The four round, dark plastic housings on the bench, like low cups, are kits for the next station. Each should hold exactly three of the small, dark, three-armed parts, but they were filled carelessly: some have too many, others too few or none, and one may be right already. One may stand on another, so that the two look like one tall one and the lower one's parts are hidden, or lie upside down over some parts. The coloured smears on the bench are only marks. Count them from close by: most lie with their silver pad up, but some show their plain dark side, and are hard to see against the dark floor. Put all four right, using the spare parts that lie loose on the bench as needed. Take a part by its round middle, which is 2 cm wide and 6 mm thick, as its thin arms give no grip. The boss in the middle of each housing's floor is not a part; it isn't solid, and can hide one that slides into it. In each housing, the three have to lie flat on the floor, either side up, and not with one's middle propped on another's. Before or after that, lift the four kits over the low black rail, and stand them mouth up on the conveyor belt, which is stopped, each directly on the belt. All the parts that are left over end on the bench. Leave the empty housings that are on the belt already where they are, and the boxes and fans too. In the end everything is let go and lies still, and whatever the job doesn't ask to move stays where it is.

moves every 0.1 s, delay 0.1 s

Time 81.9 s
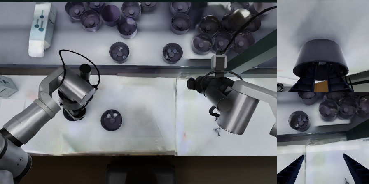C581 R563686292502587550600500496098e603587223 L427715259473593474570500428019e418623229

L500501500500499500492
L501500500500500500493
L501500500500500500493
hold
L503488502
L506477505
L512463509
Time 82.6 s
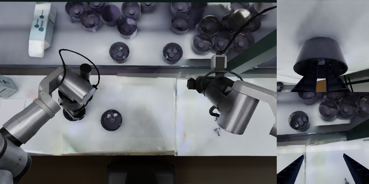C581 R563686292502587550600500496098e603587223 L428712259473592473570500429019e418622230

L518455508501500499490
L536468500504501496490e495481507
L550486490506501494490e498489504
L558497482506502494490
L561499481507502493490
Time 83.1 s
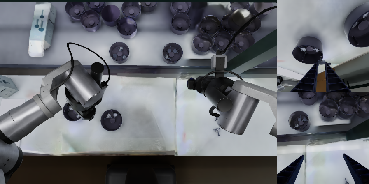C581 R563686292502587550600500496098e603587223 L448698257479596480571500430019e418616233

L558502482506502493490
L551503484505501494490e515502505
L532506490503501496490e511498506
L516508495
L504506498
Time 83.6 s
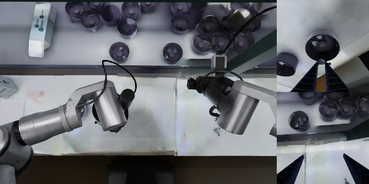C581 R563686292502587550600500496098e603587223 L469701250488598487570499428019e423618234

L502502499
hold
hold
L497514499
L496528498
L495531495
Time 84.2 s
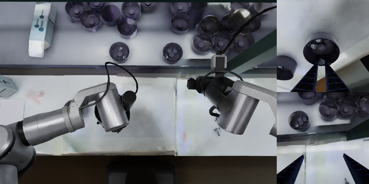C581 R563686292502587550600500496098e603587223 L469707250488598487570500428019e424619234

L496526496
L498516497
L499509498
L500504500501500500514
L500502499501500500505
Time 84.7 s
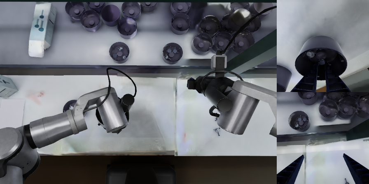C581 R563686292502587550600500496098e603587223 L468714249487598488570500429021e425623232

hold
hold
hold
hold
L501484501
L502468503
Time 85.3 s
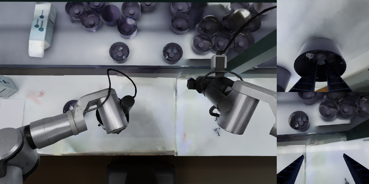C581 R563686292502587550600500496098e603587223 L467713248487598487570500429023e423622232

L505455507504498497500
L506450506508496495500
L506467503519491488540
L506486501528486482540
L503497492529485480540
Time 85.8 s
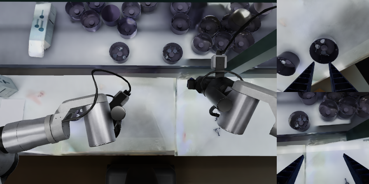C581 R563686292502587550600500496098e603587223 L469695253503599514581506442056e410617227

L505498492530486480540
L504504489527487481535
L504509488524487483520
L502517489514492489506
L501523490506496494500e498519472
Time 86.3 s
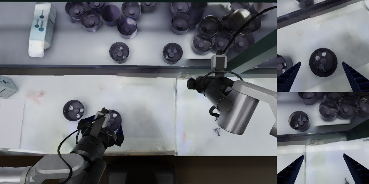C581 R563686292502587550600500496098e603587223 L471696252521579557593502463102e394624207

L499515497
L499506498
hold
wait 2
L501512503
L501524506
